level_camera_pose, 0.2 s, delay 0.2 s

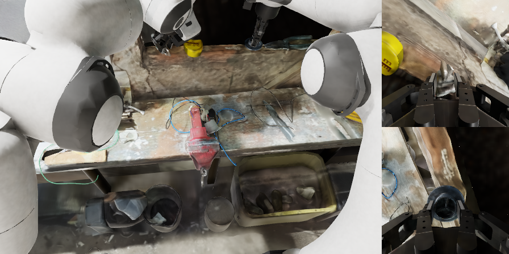R 238 575 763, -9 99 7, 26 -4 96, 34. L -89 569 713, -25 93 28, -74 0 -67, 28. Camera 799, 0 84 55, 100 0 0
R559644441491599507526496596034 L478642428475593528426500433028

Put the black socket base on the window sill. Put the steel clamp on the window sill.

R562647451487599503525500597000 L479648435477593529421499438000
